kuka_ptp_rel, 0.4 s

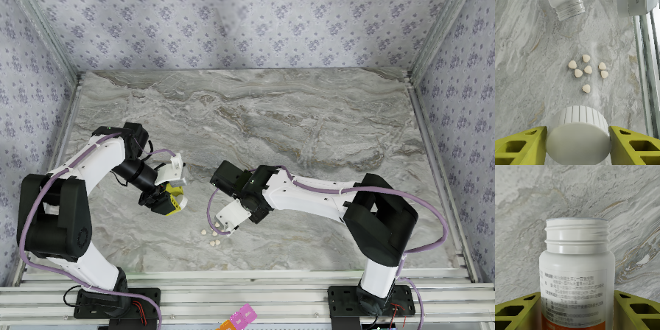R joints 58 102 69 -43 16 -76, 239 -19 73, 36 4 -93, 69 66 29, 42. L joints -9 94 62 -68 41 81, 226 165 107, -23 -62 -75, -96 1 28, 39. Camera -164 -15 963, 50 0 -87, -1 -100 -1

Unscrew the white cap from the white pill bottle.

R: PTP_REL {A1 -21.32, A2 0.15, A3 -10.55, A4 14.24, A5 -43.37, A6 -4.45}
R: GRIP(0.0)
L: PTP_REL {A1 0.13, A2 -0.07, A3 -0.15, A4 -0.25, A5 -0.03, A6 0.18}
L: GRIP(0.0)
